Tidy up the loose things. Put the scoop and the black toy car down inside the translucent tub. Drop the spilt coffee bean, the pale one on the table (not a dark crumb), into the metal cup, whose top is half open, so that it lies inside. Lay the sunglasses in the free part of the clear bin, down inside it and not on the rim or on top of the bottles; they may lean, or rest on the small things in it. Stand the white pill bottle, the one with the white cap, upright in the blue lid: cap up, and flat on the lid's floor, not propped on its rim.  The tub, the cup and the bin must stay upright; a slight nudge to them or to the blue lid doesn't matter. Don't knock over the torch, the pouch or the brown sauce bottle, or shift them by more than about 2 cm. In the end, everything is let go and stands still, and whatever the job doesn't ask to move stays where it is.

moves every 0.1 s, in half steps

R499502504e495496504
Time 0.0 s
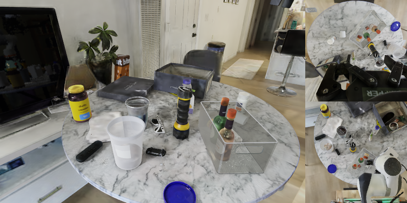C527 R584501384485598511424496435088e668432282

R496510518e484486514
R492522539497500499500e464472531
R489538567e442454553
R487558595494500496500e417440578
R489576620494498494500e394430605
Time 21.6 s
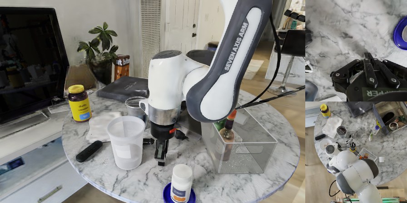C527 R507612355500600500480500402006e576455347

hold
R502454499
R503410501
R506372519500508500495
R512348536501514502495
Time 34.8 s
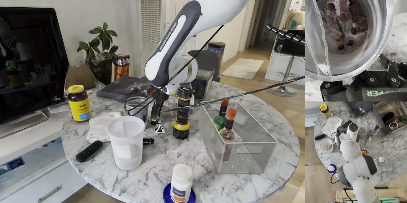C527 R502611417485599503526501596069e571470353

R493506504
R497506503
R498504501
hold
hold
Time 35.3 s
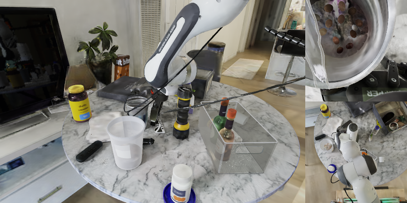C527 R501612417485599504526501597069e571471353

hold
hold
R502498499500498500460
R502496499500498500460
R502496499500498500460
R502496499499500498460
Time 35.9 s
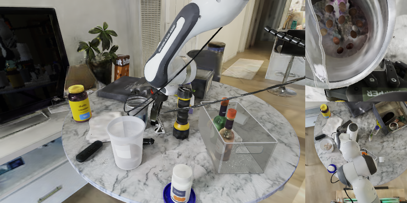C527 R501612418485599504525500597053e571471353

R502498499499500498460
R502498499499500498460
R502498499499500498460
hold
hold
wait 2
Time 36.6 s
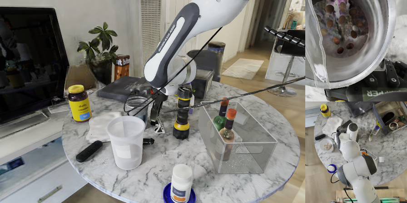C527 R501612417485599503525501597053e571471353

hold
hold
hold
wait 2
R509458514
R518420528
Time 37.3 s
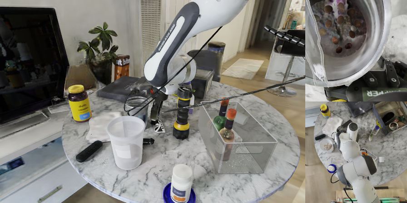C527 R502611419485599504525500597053e571470353

R522380539502498499490
R524356540500494500490
R527350535501480497490
R528352527501466496490
R526362521502456493490
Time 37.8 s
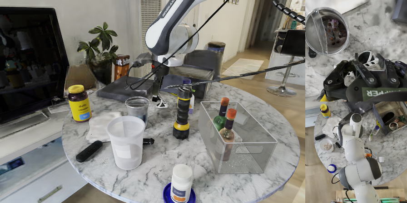C527 R503586429486599504516498599053e577458352

R525372519502450493490
R522388516503450495490
R520400516503450495490
R518408515503450495490
R516410516503450495490
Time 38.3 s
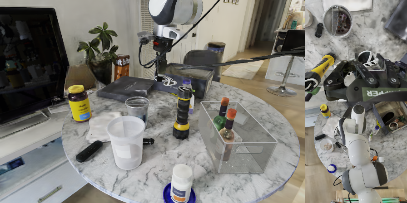C527 R505565432489599502487496599053e585448351

R518410511503448497490
R520408508503446497490
R529410499503442495490
R537412492503440495490
R549424477501440496490
